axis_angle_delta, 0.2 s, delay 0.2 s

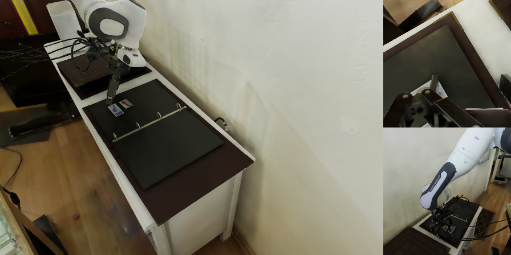R 492 158 20, -43 15 -89, 61 78 -16, 80. Camera 182 -589 570, 50 52 -69, 70 -72 -3

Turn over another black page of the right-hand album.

position: -0.4 -1.4 -0.4; rotation: -0.49 0.34 -0.80 1.3; gripper: 8.0
